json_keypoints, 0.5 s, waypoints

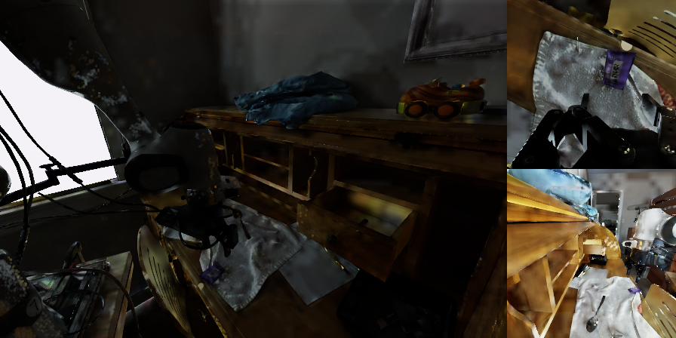R 402 65 93, 7 6 -100, -67 75 0, 61. Camera 357 -394 490, 32 88 -35, 93 -36 -6
{"arm": {"points": [394.2, 57.7, 212.1, 429.5, 35.0, 92.5, 375.2, 95.7, 92.7]}}

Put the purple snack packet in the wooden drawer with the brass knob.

{"arm": {"points": [375.4, 72.2, 191.1, 407.8, 47.0, 71.3, 353.3, 106.8, 71.3]}}
